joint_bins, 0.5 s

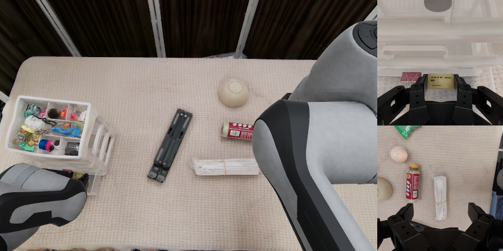R joints 0 -40 0 -153 0 113 46, 333 -250 307, 0 0 -100, -100 2 0, 85. L joints -5 0 21 -168 -145 157 122, 304 328 34, 54 -7 -84, -13 -99 0, 40. Camera 156 -45 839, 37 1 -93, -1 -100 -1

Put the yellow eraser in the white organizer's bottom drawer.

128 128 128 128 128 128 128 255 128 128 128 128 128 128 128 161
